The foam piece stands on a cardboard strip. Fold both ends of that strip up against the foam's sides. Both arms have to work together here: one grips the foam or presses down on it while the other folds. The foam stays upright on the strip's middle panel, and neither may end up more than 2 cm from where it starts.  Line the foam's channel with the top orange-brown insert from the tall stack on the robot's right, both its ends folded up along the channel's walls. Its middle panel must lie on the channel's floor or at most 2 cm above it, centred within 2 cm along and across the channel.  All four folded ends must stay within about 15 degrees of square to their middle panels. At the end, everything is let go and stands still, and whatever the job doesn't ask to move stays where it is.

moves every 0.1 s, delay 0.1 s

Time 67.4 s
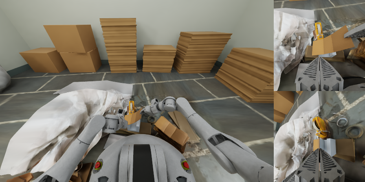C539 R505674372446578532579560488001e575602269 L471676349507586550599500485000e413601246 E500539

R501507501500500498500
R501508501500500497500
R501508502
R501507502500501497500
R502507502
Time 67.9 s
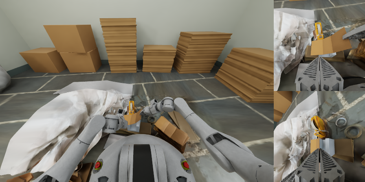C539 R505677372449580532582557488001e574602269 L471676349507586550599500485000e413601246 E500539

R501506501500501498500
R501505501
R501506501500500498500
R502507501
R501506502500501498500
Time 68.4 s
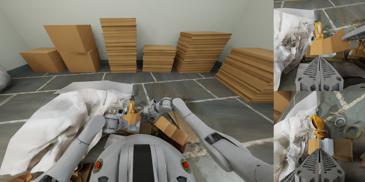C539 R505679372451581532583555488001e573602270 L471676349507586550599500485000e413601246 E500539

R501506501499501498500
R501506501499501497500
R502506501
R501506501500500498500
R502507501
